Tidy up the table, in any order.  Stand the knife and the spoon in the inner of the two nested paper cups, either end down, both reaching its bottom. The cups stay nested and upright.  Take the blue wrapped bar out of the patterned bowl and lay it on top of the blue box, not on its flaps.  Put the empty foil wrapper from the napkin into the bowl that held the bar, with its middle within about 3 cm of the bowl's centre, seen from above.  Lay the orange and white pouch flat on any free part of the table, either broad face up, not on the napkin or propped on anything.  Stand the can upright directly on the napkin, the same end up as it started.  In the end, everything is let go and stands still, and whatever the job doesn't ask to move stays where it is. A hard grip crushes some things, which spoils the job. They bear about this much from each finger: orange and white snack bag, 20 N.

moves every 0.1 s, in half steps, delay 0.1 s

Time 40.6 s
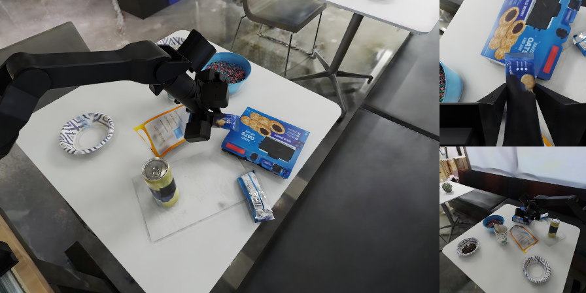C554 R510619358556580519500522403034

R604500495480470466500
R594498496480474468500
R576500496483480474500
R562496497486484479500
R540500498491490487500
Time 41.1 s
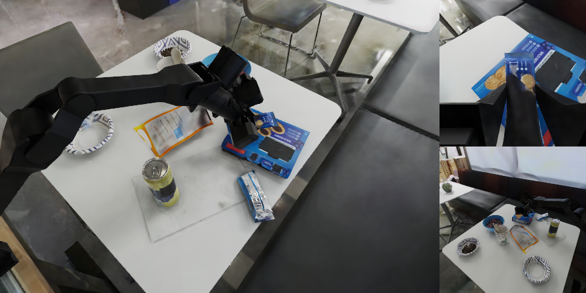C554 R529620357568570521522508403034

R526498499493494491500
R512498499496498496500
hold
hold
hold
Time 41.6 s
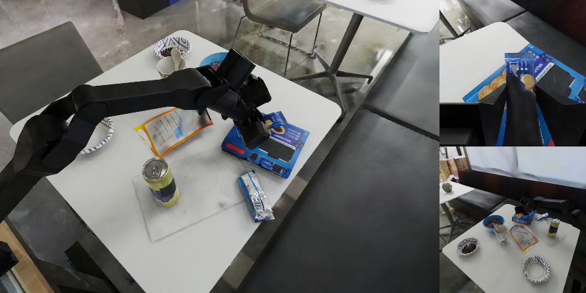C554 R532620357570568521525504403034

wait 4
R502510502
R506516501
R507524505
R509532505
R509528505
